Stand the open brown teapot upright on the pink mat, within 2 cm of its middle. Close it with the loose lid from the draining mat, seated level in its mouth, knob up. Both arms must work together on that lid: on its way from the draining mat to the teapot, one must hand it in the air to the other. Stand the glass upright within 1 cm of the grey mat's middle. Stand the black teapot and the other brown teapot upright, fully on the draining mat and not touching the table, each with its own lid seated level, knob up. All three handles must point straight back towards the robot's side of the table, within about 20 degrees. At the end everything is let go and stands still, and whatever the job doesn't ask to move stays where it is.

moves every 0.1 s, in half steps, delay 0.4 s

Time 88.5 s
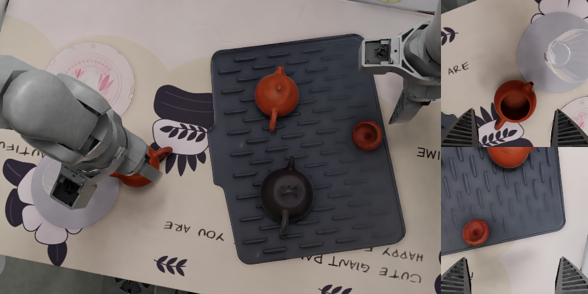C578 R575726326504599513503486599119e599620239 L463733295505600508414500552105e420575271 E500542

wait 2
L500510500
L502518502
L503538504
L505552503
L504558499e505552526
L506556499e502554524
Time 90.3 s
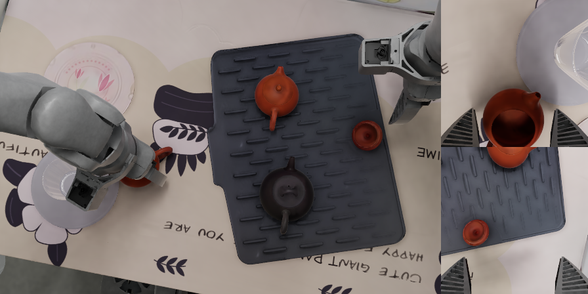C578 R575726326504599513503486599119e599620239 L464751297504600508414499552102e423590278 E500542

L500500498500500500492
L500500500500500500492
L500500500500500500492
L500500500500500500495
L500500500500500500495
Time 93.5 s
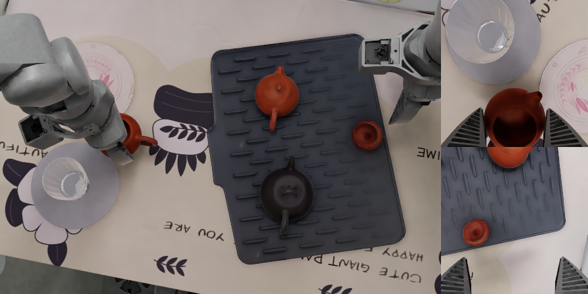C578 R575726326504599513503486599119e599620239 L456742309508600504465499594084e421583275 E500542

L484502523500536498500
L482504522498538500500
L484502525500540500500
L484502525500540500500e489520506
L484504525498538500500e483524507
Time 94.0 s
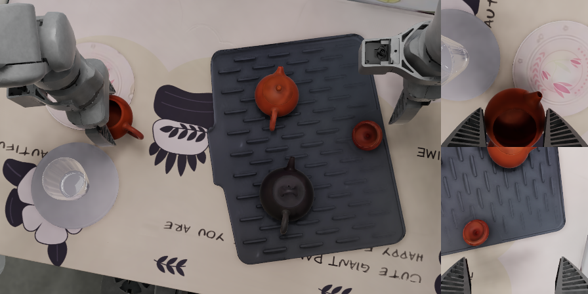C578 R575726326504599513503486599119e599620239 L452740316509600502500498600084e420584276 E500542

L482506524498538498500
L482508522498540500500
L480506522498540500500
L482506522498540500500e496530509
L480508522498540500500e496532509
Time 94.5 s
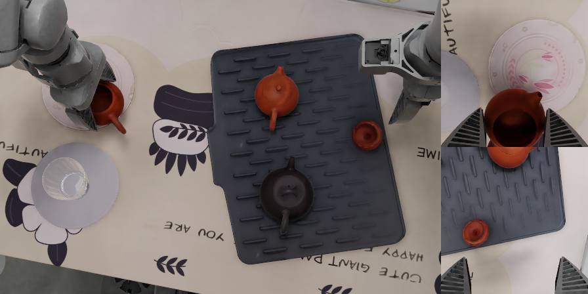C578 R575726326504599513503486599119e599620239 L448740323508600499534499594084e419588277 E500542

L479510520498538500500
L477510520498538500500
L482508522500540500500
L479508520498540502500
L485514519498536502500
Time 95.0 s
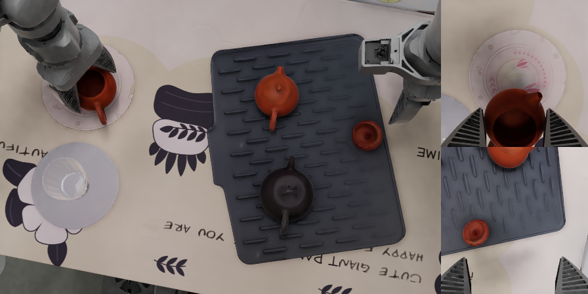C578 R575726326504599513503486599119e599620239 L444741330508600495565499576084e420594279 E500542

L484520515498534502500
L489526506498522500500
L492528501498512500500
L494526499498508500500e527528505
L496518499e523516504
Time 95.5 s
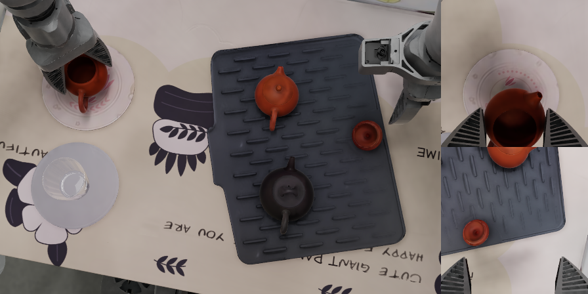C578 R575726326504599513503486599119e599620239 L440742337505600494586499551084e424603282 E500542

L502512498
L502512498
L500514498
L500514498
L502512498
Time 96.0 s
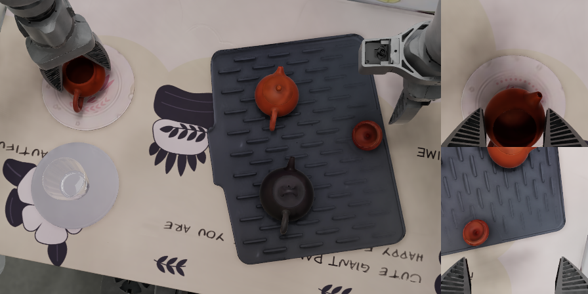C578 R575726326504599513503486599119e599620239 L439747338505600492590499543084e429610283 E500542

L500510498
L500508498
L500506498
L500504498
hold
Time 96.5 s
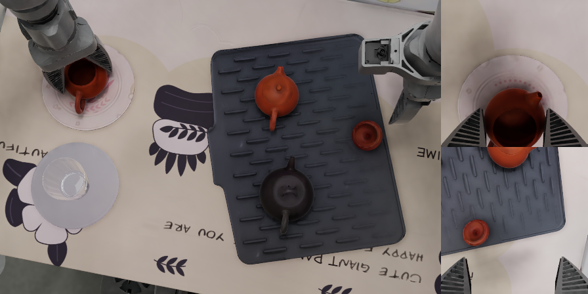C578 R575726326504599513503486599119e599620239 L439749338505600492590499543084e430613283 E500542

hold
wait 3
R499506494499496504494 L500500498500500502524
R498512488495494507494 L500500498500500502524
R497524474490488514480 L498498502502500500515
R493536463487482519483 L496500503
